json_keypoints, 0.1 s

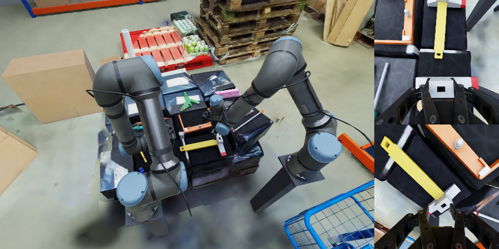R 392 -101 84, -16 -7 -98, 71 -70 -6, 60. L 382 242 87, 2 -26 -96, -100 -8 0, 57. Camera -264 245 1146, 59 -12 -79, -22 -98 -1
{"right": {"points": [411.2, -92.2, 201.7, 363.8, -72.7, 86.1, 420.1, -128.9, 81.0]}, "left": {"points": [379.0, 273.7, 202.4, 343.2, 239.1, 86.5, 420.4, 245.0, 86.8]}}

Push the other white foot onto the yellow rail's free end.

{"right": {"points": [405.1, -85.3, 200.6, 357.8, -71.6, 84.2, 423.1, -117.0, 79.6]}, "left": {"points": [378.8, 273.6, 202.2, 362.9, 240.7, 86.4, 400.3, 243.5, 86.5]}}
